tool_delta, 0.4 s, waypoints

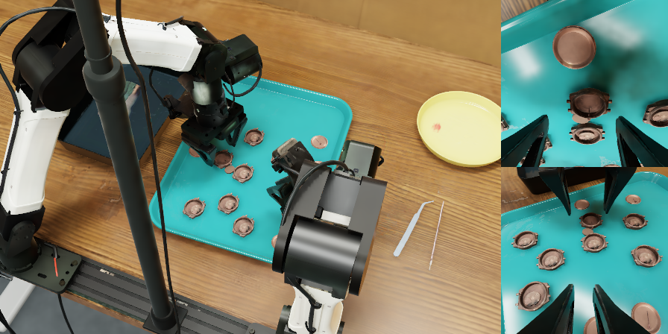R 44 931 632, -60 57 56, 70 2 72, 14. L -58 958 738, 10 99 -10, 63 1 77, 58. Camera 999, 0 81 59, 100 0 0

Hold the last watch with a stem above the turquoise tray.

R500500500500500500501 L501505513500500500501
